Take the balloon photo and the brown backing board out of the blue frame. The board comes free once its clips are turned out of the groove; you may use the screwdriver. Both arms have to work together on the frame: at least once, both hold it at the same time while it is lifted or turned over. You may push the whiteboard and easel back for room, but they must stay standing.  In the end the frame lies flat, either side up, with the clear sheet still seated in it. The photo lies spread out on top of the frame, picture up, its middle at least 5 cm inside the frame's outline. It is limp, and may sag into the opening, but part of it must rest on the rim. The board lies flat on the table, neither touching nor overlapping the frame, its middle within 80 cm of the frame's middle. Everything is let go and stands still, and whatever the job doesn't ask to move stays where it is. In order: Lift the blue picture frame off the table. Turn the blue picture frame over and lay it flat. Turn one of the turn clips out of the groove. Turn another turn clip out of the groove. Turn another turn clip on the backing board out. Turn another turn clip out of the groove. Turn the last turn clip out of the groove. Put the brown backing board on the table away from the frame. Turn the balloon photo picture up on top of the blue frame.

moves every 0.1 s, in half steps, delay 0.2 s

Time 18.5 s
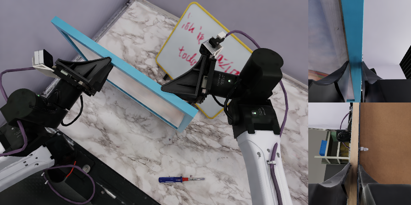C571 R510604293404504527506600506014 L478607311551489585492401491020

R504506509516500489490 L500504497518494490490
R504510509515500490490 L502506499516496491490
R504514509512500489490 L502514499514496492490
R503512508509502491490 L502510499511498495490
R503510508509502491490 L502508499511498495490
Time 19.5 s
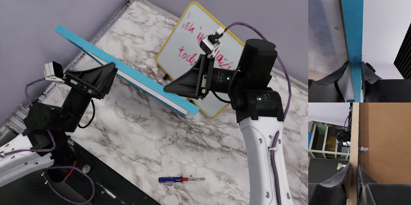C571 R512610295403509523514597519014 L479613312545474586485404479020

R499502506
R499502506
R499500506
R499500506 L500498497
R501500504 L500498497
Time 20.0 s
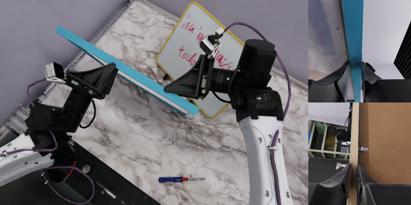C571 R512611295403509523514597520014 L479613312544473585484404478020

L500498497
L502498496
L502496496
L502496496
L500496497
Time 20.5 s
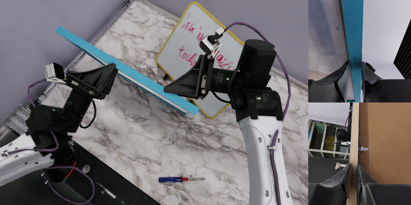C571 R512611295403509523514597521014 L479614312544472585484404477020

L500496497
L500496497
L502496496
L502508496497502502514
L500520497493500505507
L498528497490500507524
L502542499486500512514
L500544497485500513512
L503554498483498517500
R500502500 L491552477483500517500
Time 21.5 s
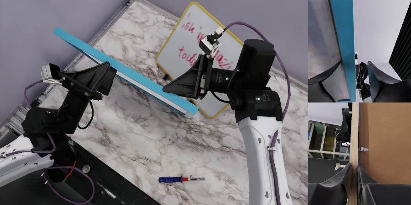C571 R511611295403510524515597521014 L477611311543468584480405475044

R501504502 L479548456485498518500
R501510502502502496490 L477522460478498525500
R501516502504502495490 L481496477471498532500
R503520505505504494490 L491490501470494533500
R500528503510506490490 L488460504469494532500
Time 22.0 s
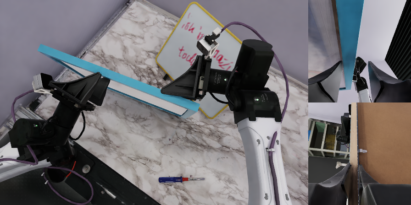C571 R510610293403509522514597521015 L473610302545470584479405478046

R494536495514506488490 L476438497469494522500
R490536492515504490490 L472434495473494514500
R485542489517504486490 L461410493476492507500
R478556489517504483490 L453396496475488503500
R477564494513504484490 L453402499478486500500
